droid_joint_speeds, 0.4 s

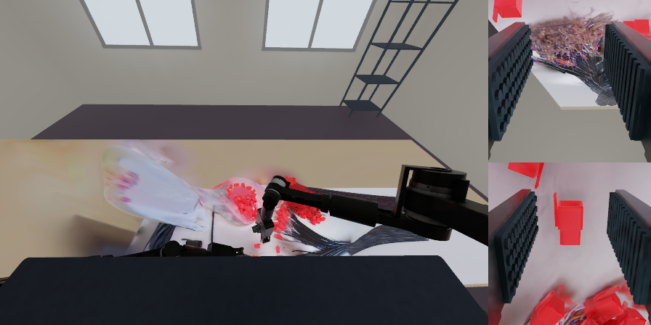R joints -35 82 -63 60 70 -47, 398 -105 61, 0 0 -100, 96 29 0, 36. L joints 61 56 -81 60 -19 98, 271 -44 86, 0 -81 -59, 100 -1 1, 36. Torso joints 404. Base. Camera 105 -2 893, 70 -2 -72, -1 -100 2

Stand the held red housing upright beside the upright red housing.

[-0.01, -0.01, 0.01, 0.00, -0.02, 0.00, 0.56, 0.09, -0.01, 0.11, -0.75, -0.06, 0.81, 0.56, 0.000, 0.000, 0.000, 0.000]
